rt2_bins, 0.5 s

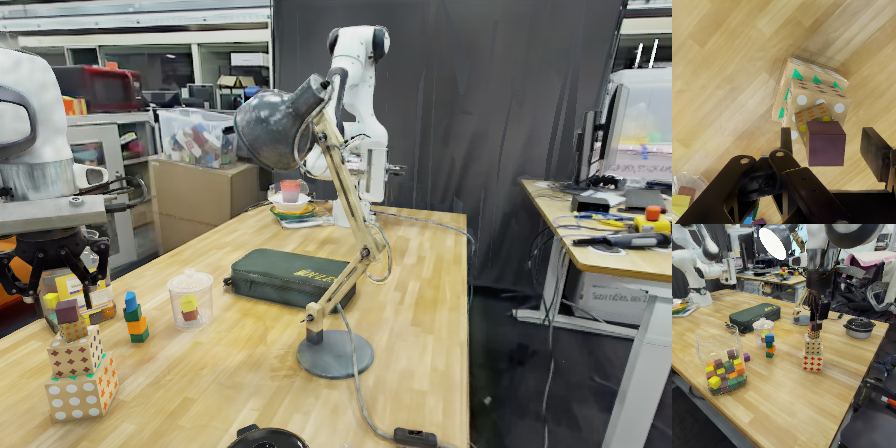R 405 125 179, 0 -1 -100, -84 54 0, 54. Camera 145 -471 479, 83 46 -31, 49 -87 2

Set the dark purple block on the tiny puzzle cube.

0 128 128 163 129 127 128 70
